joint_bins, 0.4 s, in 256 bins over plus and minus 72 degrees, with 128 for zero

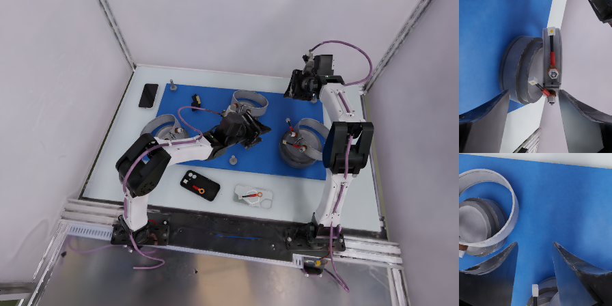R joints -1 121 105 -32 -20 8, 537 -243 152, 63 33 -70, 12 -93 -34, 42. L joints -47 114 71 16 1 -79, 361 -124 135, 61 -65 -44, 16 -44 88, 58. Camera -149 -25 937, 47 3 -88, 3 -100 -1

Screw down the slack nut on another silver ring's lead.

135 146 150 127 126 127 121 135 128 123 133 135 100 169
